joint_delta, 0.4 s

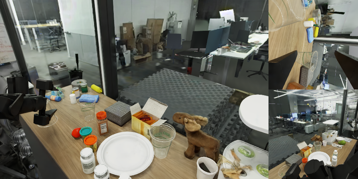R joints 41 121 63 36 12 -83, 444 334 148, 82 43 -38, 35 14 93, 86. Camera 223 -361 510, 65 61 -44, 68 -73 -1

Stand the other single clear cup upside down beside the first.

R457520539455508976500
